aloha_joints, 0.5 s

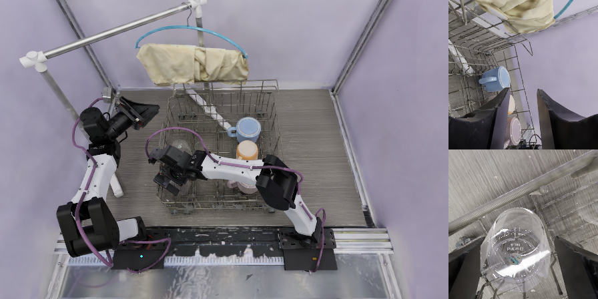R joints 67 122 99 -30 1 1, 211 181 95, 25 55 -80, 91 -42 0, 87. L joints 12 72 48 23 50 -66, 371 232 320, 79 -61 -1, -23 -32 92, 35. Camera -164 -9 970, 50 0 -87, -1 -100 -1
[0.209, 1.258, 0.835, 0.410, 0.879, -1.148, 0.40, 1.165, 2.137, 1.727, -0.518, 0.025, 0.017, 0.98]

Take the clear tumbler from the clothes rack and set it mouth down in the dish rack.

[0.209, 1.258, 0.835, 0.410, 0.879, -1.149, 0.40, 1.166, 2.131, 1.757, -0.555, 0.030, 0.011, 0.98]
